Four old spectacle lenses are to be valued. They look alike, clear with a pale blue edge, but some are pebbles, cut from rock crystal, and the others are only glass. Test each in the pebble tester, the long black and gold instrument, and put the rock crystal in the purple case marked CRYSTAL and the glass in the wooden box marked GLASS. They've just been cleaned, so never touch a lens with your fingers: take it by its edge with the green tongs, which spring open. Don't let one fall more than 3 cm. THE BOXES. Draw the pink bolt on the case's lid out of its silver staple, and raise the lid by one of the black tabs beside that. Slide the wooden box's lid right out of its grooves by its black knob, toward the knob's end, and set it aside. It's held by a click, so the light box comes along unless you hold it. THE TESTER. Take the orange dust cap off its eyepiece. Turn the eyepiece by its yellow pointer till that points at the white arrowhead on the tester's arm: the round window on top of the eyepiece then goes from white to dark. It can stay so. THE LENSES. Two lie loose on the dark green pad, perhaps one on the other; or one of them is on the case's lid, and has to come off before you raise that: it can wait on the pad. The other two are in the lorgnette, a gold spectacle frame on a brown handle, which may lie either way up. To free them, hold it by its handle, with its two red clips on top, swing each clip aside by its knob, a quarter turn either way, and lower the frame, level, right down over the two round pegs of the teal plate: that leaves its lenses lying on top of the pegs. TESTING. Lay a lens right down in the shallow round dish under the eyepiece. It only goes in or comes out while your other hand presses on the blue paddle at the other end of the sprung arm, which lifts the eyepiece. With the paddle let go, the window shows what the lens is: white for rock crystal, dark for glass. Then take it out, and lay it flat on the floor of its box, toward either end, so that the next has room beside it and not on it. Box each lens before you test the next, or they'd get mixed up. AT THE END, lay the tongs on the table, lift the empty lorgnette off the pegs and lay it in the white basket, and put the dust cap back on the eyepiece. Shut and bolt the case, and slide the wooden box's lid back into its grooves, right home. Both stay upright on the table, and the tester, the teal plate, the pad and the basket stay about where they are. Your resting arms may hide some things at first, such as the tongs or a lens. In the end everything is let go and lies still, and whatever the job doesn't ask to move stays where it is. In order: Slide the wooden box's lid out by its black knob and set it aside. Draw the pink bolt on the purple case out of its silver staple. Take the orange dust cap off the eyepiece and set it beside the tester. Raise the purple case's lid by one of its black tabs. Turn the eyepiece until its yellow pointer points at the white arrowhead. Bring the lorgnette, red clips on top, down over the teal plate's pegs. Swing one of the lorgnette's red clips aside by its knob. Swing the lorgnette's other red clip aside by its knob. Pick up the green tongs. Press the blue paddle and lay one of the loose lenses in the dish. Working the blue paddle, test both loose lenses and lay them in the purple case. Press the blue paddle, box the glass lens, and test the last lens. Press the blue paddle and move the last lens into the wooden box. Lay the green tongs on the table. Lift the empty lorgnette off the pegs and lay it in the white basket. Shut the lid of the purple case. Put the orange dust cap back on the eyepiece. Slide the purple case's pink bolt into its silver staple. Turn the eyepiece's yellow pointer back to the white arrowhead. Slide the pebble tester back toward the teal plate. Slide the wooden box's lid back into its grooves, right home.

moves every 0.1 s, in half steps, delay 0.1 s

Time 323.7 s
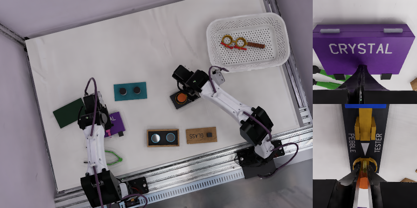C586 R538816284517598508548499412005 L449819249497600507594501534000

R503498497501512504500
R503498497501510504519
R502498499501506502519
R502498499499504502516
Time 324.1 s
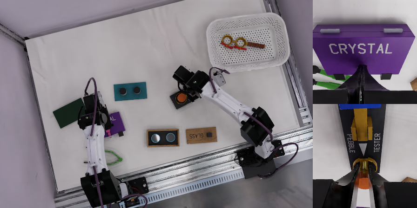C586 R539816284516598508544500410015 L449819249497600507594501534000

R500492500
R500492500
R501492498
R501494498
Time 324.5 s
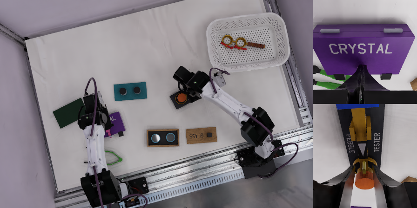C586 R538816284515599507543500410023 L449819249497600507594501534000

R500484500503498503500
R499472502505498506500
R498464501506498508500
R497462503508498509500
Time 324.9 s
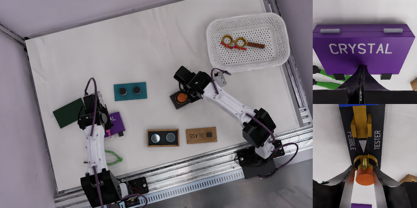C586 R538813284513599509543502410023 L449819249497600507594501534000

R514482510502494501528
R530502518495490494528
R540528521493488489540
R545540524491490487528
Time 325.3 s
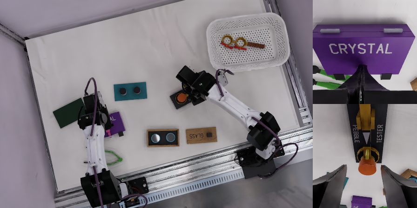C586 R539809285510599512545506411056 L449819249497600507594501534000

R537542516491492487521
R524548510493492489514
R515554507494494492509
R512558508496494493507
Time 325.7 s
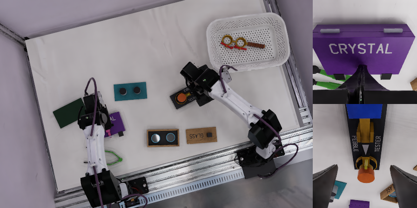C586 R542811286512599510547503412082 L449819249497600507594501534000

R512556510496496493500
R509548513498498493500
R509548513498498493500
R509550511496498493500
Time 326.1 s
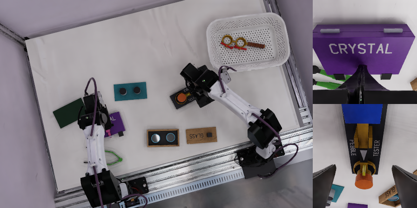C586 R543814286512599510548503412085 L449819249497600507594501534000

R512552510496498493500
R512552510496498493500
R512546510496498493500
R512538510496498493500
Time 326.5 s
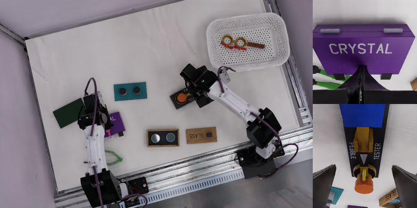C586 R543817286511599510548503412085 L449819249497600507594501534000

R512536510496498493500
R512534508496498493500
R512534508496500493500
R512534508494500492500
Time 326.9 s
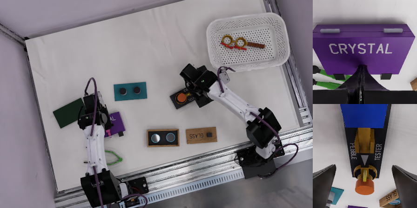C586 R542817287511599511548504412085 L449819249497600507594501534000

R513530506496500493500
R509520505497498495500
R503504503
R499496504
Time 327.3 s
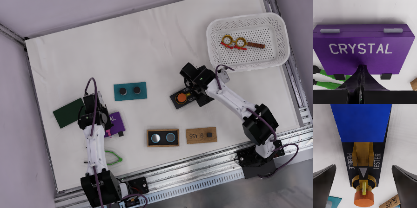C586 R544822287514599508548500412085 L449819249497600507594501534000

R501496502
R501496502
R501496502
R501496502
R499496502
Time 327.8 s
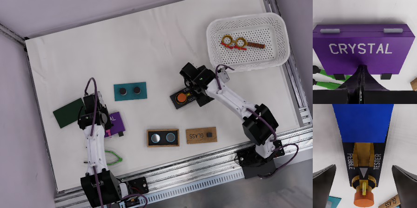C586 R544822287514599508549500413085 L449819249497600507594501534000

R499496502
R499496502
R499496502
hold
R498496499
R498496499
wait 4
R498506499
R498516499
R498526499500502500500
R497536495
R500542494
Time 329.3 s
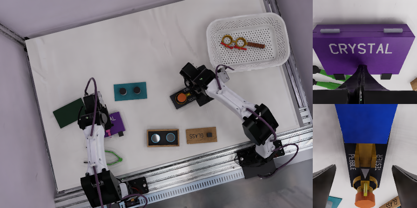C586 R544822288514599509549501413085 L449819249497600507594501534000

R500546494
R500538494
R497532495
R500528494
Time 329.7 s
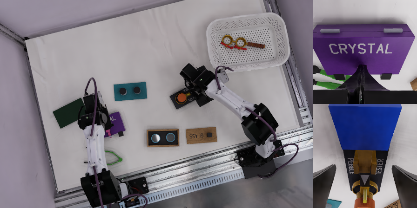C586 R544825288513599510549502413085 L449819249497600507594501534000

R500528492
R502528492497502495472
R503528490497502495472
R503526490497502495480
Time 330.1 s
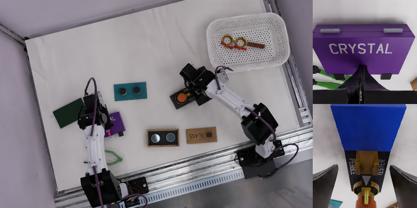C586 R544826288513599510548502412059 L449819249497600507594501534000

R502516492
R500516492
R502516494
R502516494
R500516500499492498500
R499514504499484498500
R493514510499470496500
R487514515499456496500
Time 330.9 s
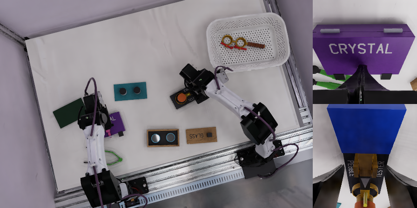C586 R544826288513599510550502414058 L449819249497600507594501534000

R483514520499450496500
R485514521501448496500
R488512519501456498500
R488514519502456499500
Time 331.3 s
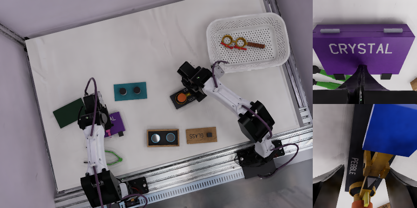C586 R542826289512599511568499427058 L449819249497600507594501534000

R487512523502458499500
R484514524504460499500
R484514526504462501500
R486514525504470501500
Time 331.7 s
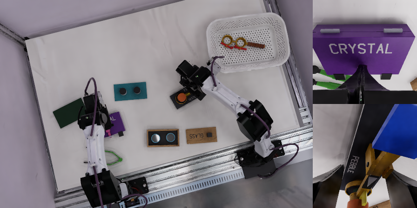C586 R542826289512599511578497437060 L449819249497600507594501534000

R486514525506480502500
R485516527508486502500
R485516527509490505500
R485516529509490505500
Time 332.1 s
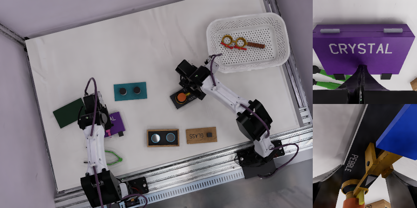C586 R542826289512599510581496441059 L449819249497600507594501534000

R485516529509490505500
R485516529509490505500
R485516529509492505500
R490498514504496501512
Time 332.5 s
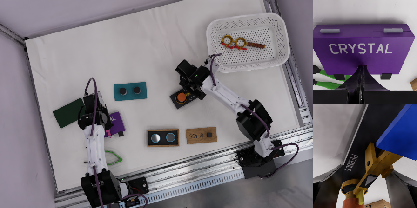C586 R542826289512599510581496442059 L449819249497600507594501534000

R496480499500500500512
R501480498502508499510
R502480499502514499500
R509478499507526498500
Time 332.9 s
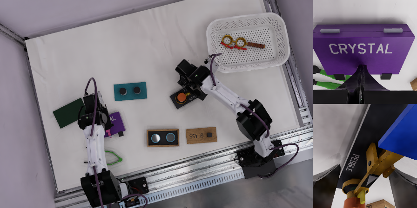C586 R542826289512599510580496440071 L449819249497600507594501534000

R511476499511536497500
R516472501514542496500
R520468498516546495500
R524464503519542491492
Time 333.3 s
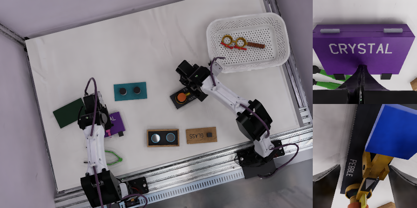C586 R544826290516598511570496429071 L449819249497600507594501534000

R527464506521534487492
R527468508517526486493
R525472506515520486492
R524474505514516488492
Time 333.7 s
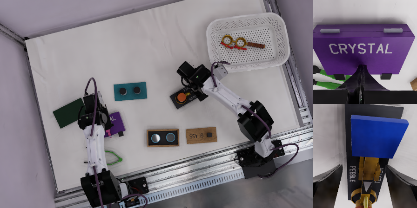C586 R547825292524596515557498418062 L449819249497600507594501534000

R519474506512512489494
R513480504511508493500
R510486503508506494500
R506488500506504495500
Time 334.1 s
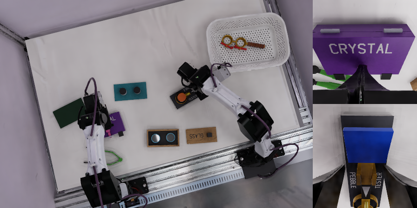C586 R550825293530594517552499415056 L449819249497600507594501534000

R505488497
R503488497
R504488495
R502488494
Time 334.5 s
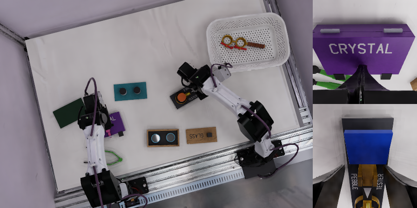C586 R550824293531593518551500414056 L449819249497600507594501534000

R502490494
R499490496
R498490499
R499490502
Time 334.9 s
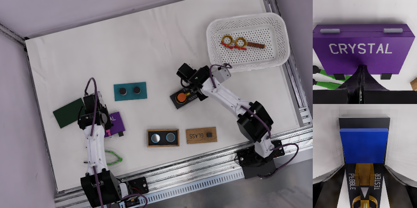C586 R551824292533593518551499414056 L449819249497600507594501534000

R497490503
R496492505
R496492505
R496492505
R497492503
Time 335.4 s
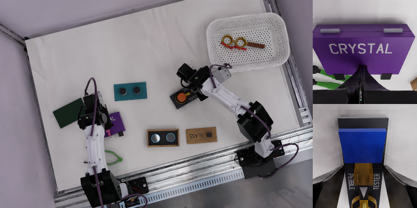C586 R551824292533593518551499414056 L449819249497600507594501534000

R497494503
hold
hold
hold
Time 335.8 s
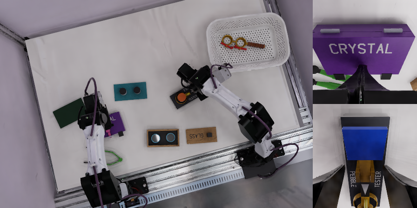C586 R550823293532593519551500414056 L449819249497600507594501534000

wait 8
R500502500500500500460
R500502500500500500460
R500502500500500500469
R498502501502500501486
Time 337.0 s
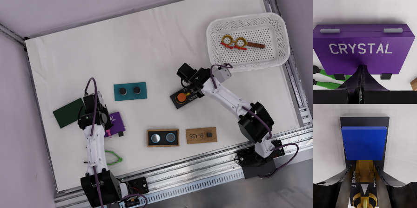C586 R550823292532593519551500414029 L449819249497600507594501534000

R498502501502500501486
R499502502500500500486
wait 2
R494502505502492501490
R489500509502484501490
R485500516502474501490
R481498521500464500490
R478498525500454500490
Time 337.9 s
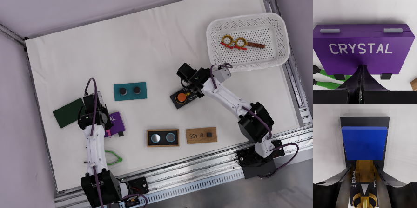C586 R550823293531593520555500416029 L449819249497600507594501534000

R473498527500452500490
R470498529500450500490
R470498529500454500490
R476498524500460500490
